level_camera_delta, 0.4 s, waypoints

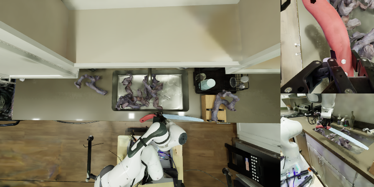R 64 1007 -86, -39 88 28, 10 -27 96, 30. Camera 1150, -6 99 10, 100 6 0

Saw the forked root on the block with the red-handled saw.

R501565505475498502470
